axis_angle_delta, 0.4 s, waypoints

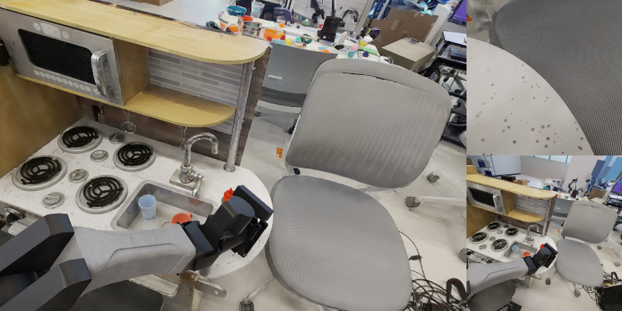R 581 -373 28, 76 -37 -54, -44 -90 -1, 34. Camera 216 -368 636, 72 14 -68, 31 -94 14

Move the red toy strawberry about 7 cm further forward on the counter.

position: 0.2 0.4 -1.4; rotation: -0.20 -0.04 0.98 1.6; gripper: 2.3
